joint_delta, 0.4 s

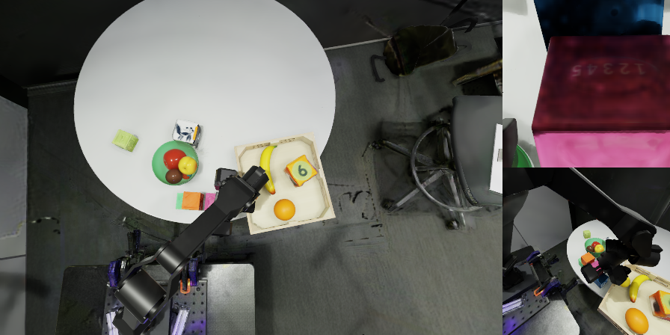R joints -41 127 95 -70 -19 53, 317 -198 102, 6 37 -93, -99 10 -3, 71. Camera 262 -305 870, 21 0 -98, 0 -100 0

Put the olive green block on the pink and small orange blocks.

R556448530448519503500
